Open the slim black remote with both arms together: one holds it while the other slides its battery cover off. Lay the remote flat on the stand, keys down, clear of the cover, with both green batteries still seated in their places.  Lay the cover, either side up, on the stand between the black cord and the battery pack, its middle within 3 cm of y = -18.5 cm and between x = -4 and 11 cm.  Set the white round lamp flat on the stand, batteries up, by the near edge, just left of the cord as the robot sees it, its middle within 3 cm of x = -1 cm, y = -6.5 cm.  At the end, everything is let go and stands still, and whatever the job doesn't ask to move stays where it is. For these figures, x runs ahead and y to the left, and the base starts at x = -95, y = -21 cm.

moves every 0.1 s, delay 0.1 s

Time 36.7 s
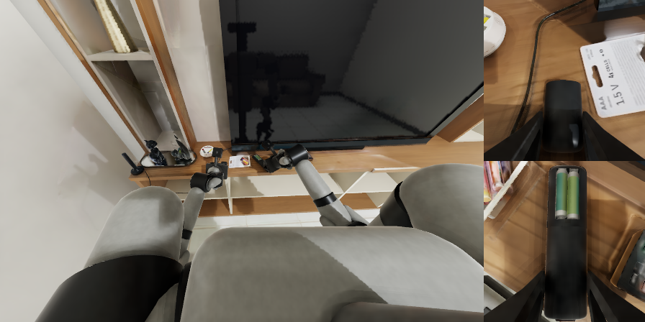C546 R532640368468582548583500556036e576606271 L474640368513557581599501484034e450612249

R499502499500499500514 L500503499500500500514
R500502499499500500512 L501501500500500500510e508503497
R500501499499500500509 L501500500500500500507e508502498
R498499499
R498498499
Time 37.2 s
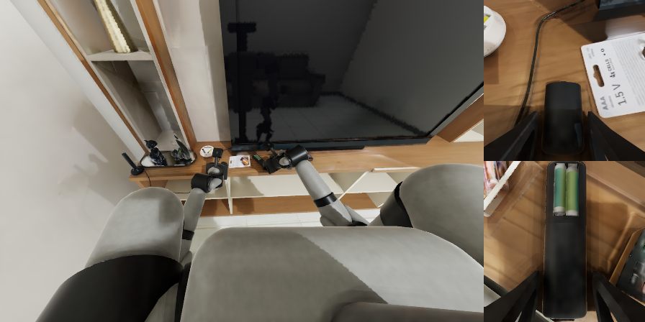C546 R532641368468582547583499556046e577606271 L474641368513557581599501484043e451613248

R498498500
R499493497 L500496499
R501489495 L500490499
R509480489500498500500 L494480504499498500540
R516476483 L488472508499496500540e512502512
R524477483500496499500 L478473514497494500534e515501519
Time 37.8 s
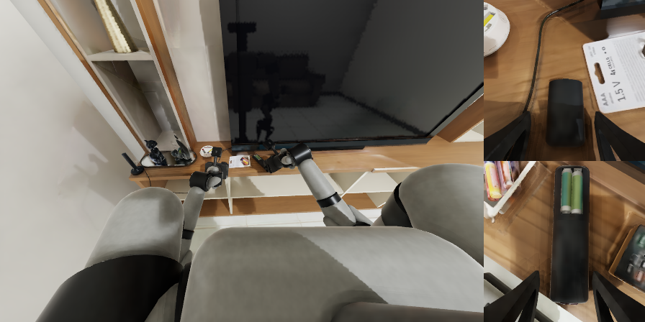C546 R535634365467582547581499558046e581604270 L471637367510561579599501486075e452613250

R524482482500494500500 L472477519496493500515
R523488483499494499500 L472484517496493500506
R521488485499494499500e532483491 L474488517496493500500
R518490485499494500500e530482491 L477491516495493500500
R519490490501495499500 L478490516496494500500e510493525
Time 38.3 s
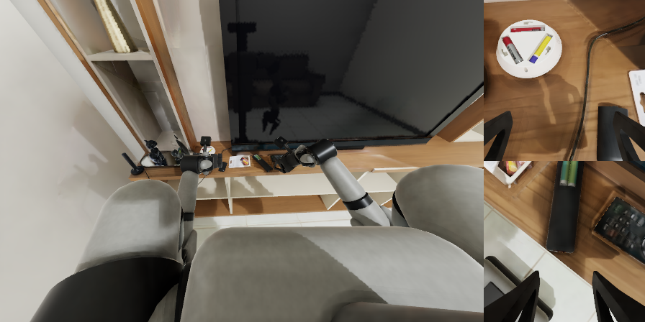C546 R544627358462582543576501566046e593599266 L459631374501567574600501497089e456612259

R514492493501496499500 L485490513498496500500e510495519
R507496492499497500500 L491495512498497500500
R505496494 L494499512
R503496495500498500500 L493498513499498500500
R503498496e509491498 L494497511
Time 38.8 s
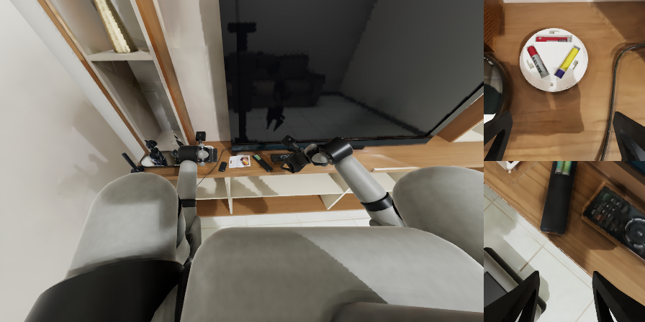C546 R550624355461582542573499569046e601595263 L452631379497571570600501504089e458610268

R502498497e510490499 L496496510
R505498500 L496496507501499501500
R505497502 L497497508
R502498502 L499498509
R501498501 L500498510e507497508
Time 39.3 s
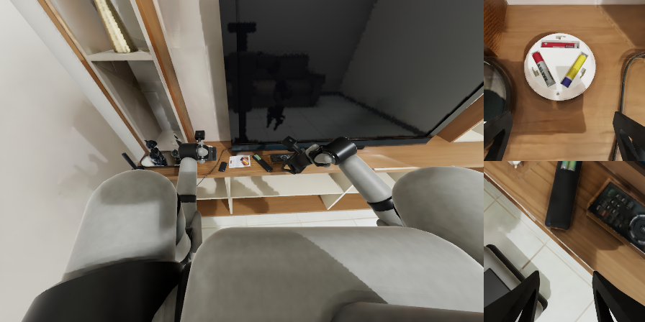C546 R550624354460582541571500570046e604592263 L451632382496571570600501505089e459609270

R502498501e505493501 L500496507e506498506
R501498501e505493501 L502495505
R503498502 L501496503
L501496503
L501496503
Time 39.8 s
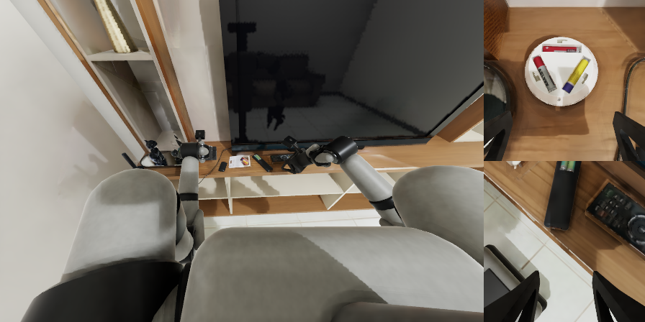C546 R550624354460582541572500570046e605591263 L451632383495571570600501505089e460608271

L501496503
L501497502
L501498501
L501498501
hold
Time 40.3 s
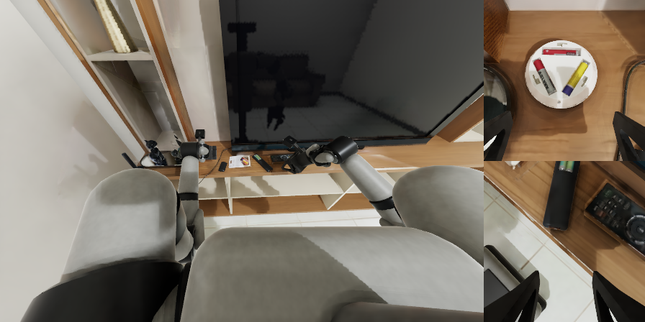C546 R550624354460582541572500570046e605591263 L451631384495571571600501505089e460608272

hold
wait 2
L500503503500497500500
L500506507500495499500
L499513513499490500500
L497514518500488501500
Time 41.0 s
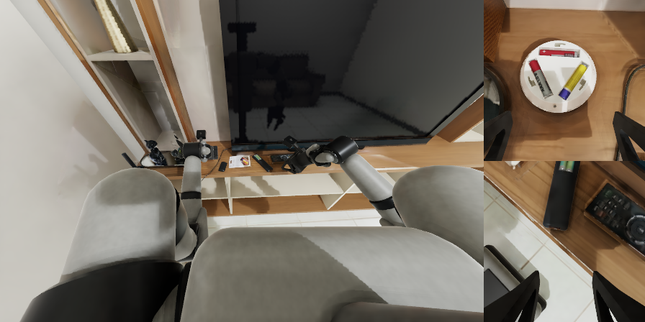C546 R550624354460582541572500570046e605591263 L451635387491571570599501512089e464608274

L499509513500492500500
L498503512500495500500e520493513
L493503513500495501500e519491514
L500503514500496499500
L501500512
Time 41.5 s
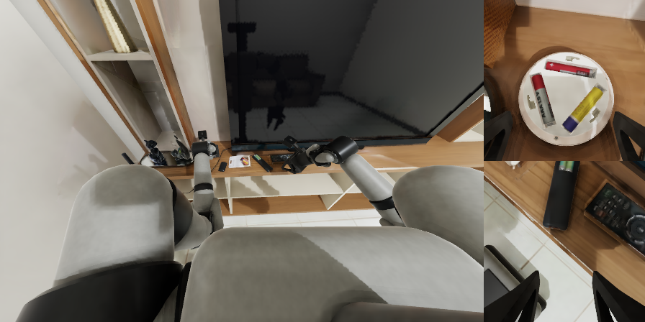C546 R550624354460582541572500570046e605591263 L451639394485571568598500521089e473605281

L496498509
L494498507
L494499507
L495498506
L496498506e507494506
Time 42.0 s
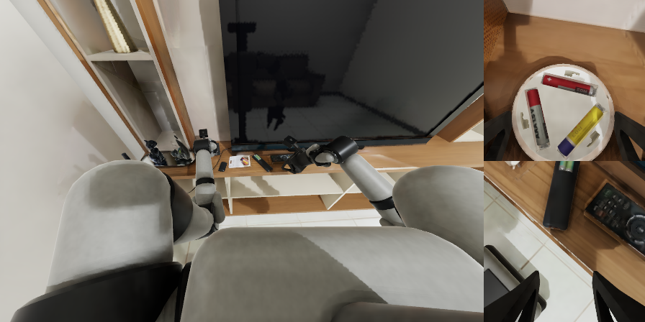C546 R550624354460582541572500570046e605591263 L450640397484571568598500522089e474602285

L496498506e508494506
L498499504
L500498501
L498498500500500500487
L498499499500500500487
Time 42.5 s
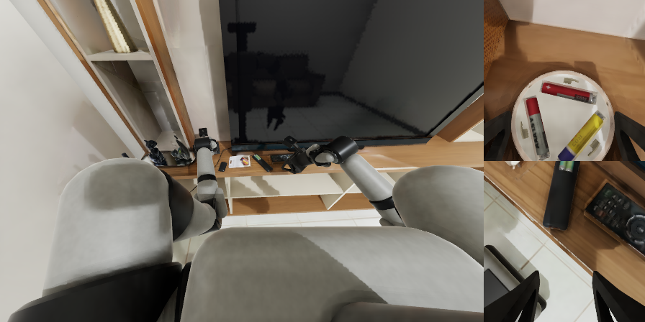C546 R550624354460582541572500570046e605591263 L449639400484571568597500522089e475600287

L498499499500499500488
L497499499500499500489
L497500499500499501489
L498499499
L498499499
hold
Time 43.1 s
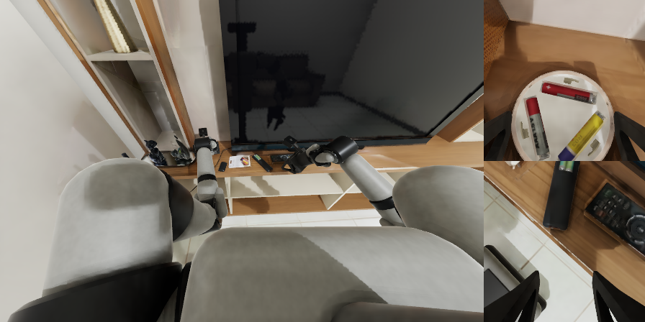C546 R550624354460582541572500570046e605591263 L449639400483571568597501523088e475601287

hold
L499498500
hold
L500498500
L500498501
L500498501
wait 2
L500496497
L500491495
L498486484500503499490
L498486473499505499490
L496494465499507500490
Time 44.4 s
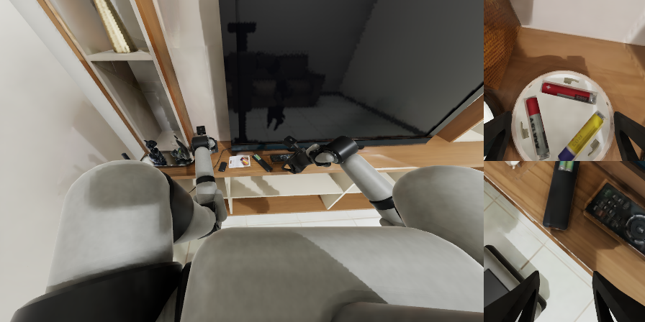C546 R550624354460582541572500570046e605591263 L447633394484570570598501521088e473604282

L497502462499508499490
L498506463499508499490
L498507464498507500490
L501506468499506499490
L502506472499505499490
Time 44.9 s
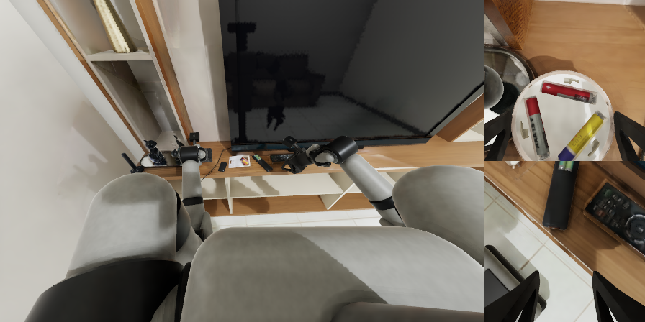C546 R550624354460582541572500570046e605591263 L444633379490570571599502512088e467611268

L501506478499505499490
L501507483499504499490
L500507486
L501507488
L502504491499502498490
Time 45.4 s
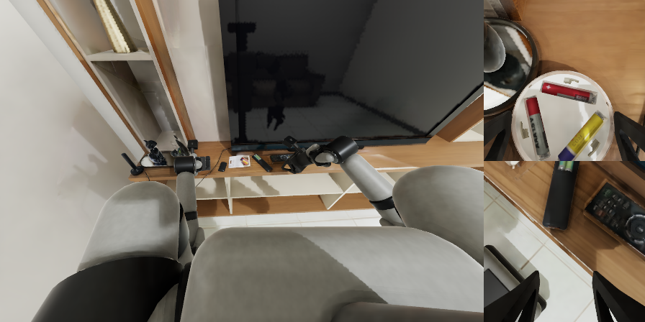C546 R550624354460582541572500570046e605591263 L444637369493571570600502508088e463614258

L502503493
L502502494
L502505495
L502506497
L502504498
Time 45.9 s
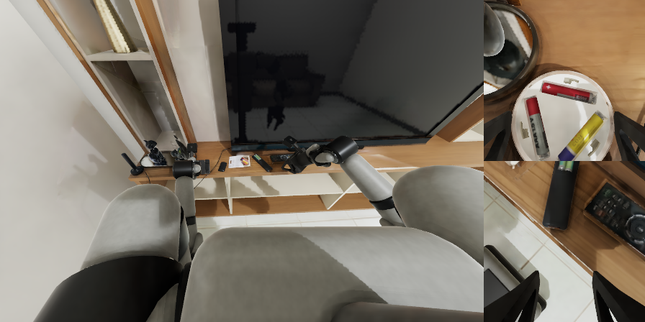C546 R550624354460582541572500570046e605591263 L444638367494571570600501507088e463615256

L502503498
L502501499
L503500500
L503500500
hold
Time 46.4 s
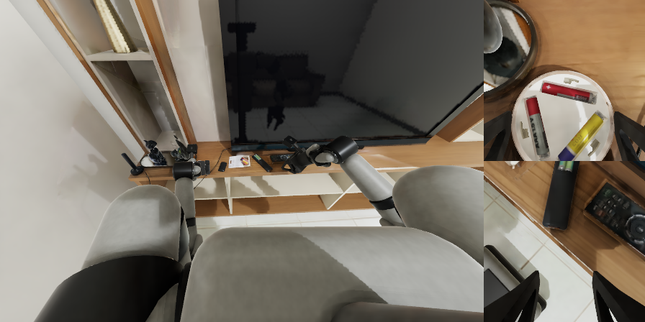C546 R550624354460582541572500570046e605591263 L444639366495571570600501506088e463615255

hold
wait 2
L500501500
L500502500
L500501500500501500514
hold
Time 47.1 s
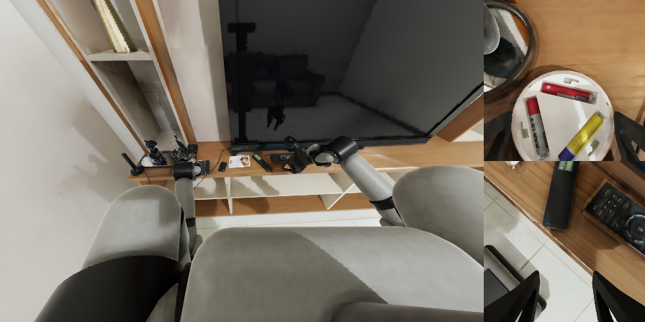C546 R550624354460582541572500570046e605591263 L444639367496571571600500505088e463615255

hold
hold
hold
L500500496
L500499493
L500492487
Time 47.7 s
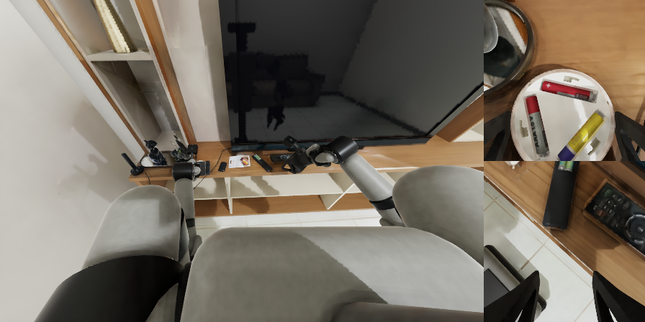C546 R550624354460582541572500570046e605591263 L444640366496571570600500505089e462615254

L501484484
L501473483
L502467484
L501469490
L501477494
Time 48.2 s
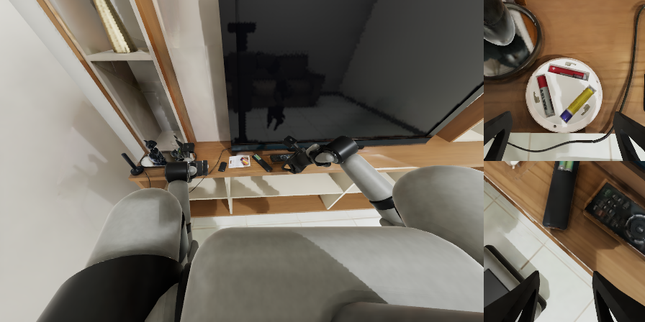C546 R550624354460582541572500570046e605591263 L445629358496571570600500505089e461616251

L500487497
L500492500
L501496501
L501496501
L501496501
L501497500
L501497500
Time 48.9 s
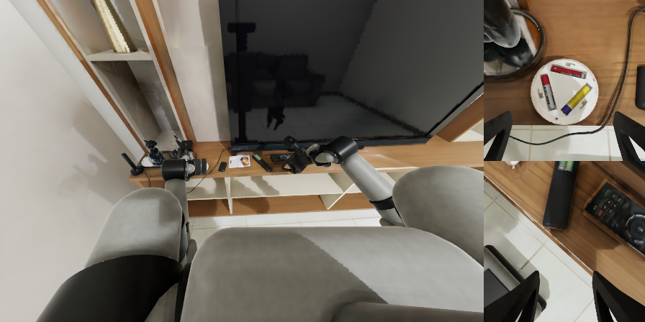C546 R550624354460582541572500570046e605591263 L444627357496571570600500505089e460615251

L501497500
L501498501
L500498501
hold
hold
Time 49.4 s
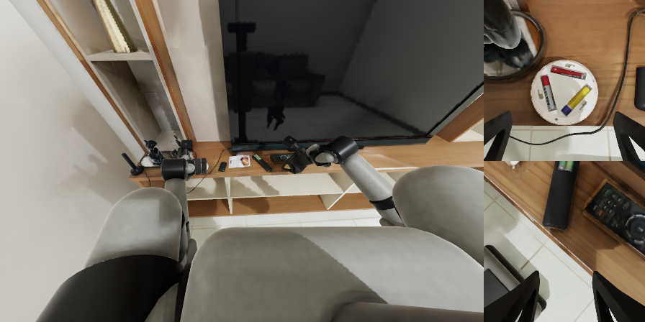C546 R550624354460582541572500570046e605591263 L444626357496571570600500505089e460615251

hold
hold
hold
hold
hold
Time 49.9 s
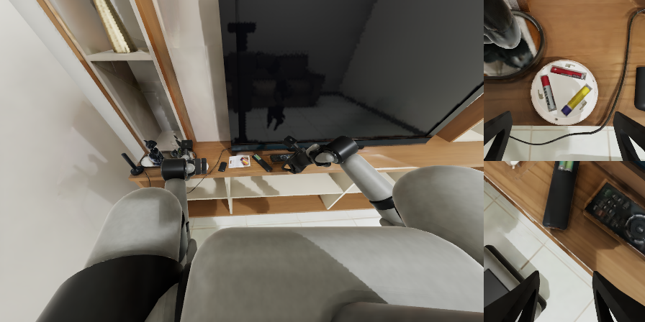C546 R550624354460582541572500570046e605591263 L444626357496571570600500505089e460615251

hold
hold
hold
hold
hold
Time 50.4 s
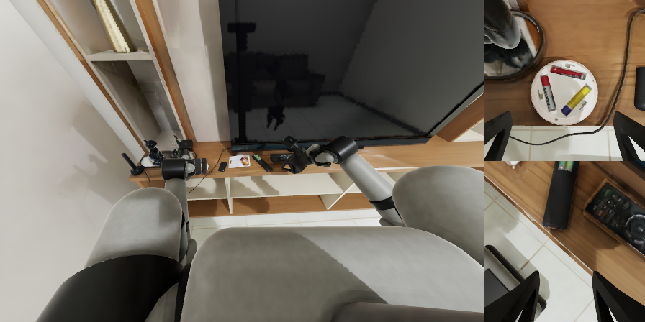C546 R550624354460582541572500570046e605591263 L444626357496571570600500505089e460615251

done
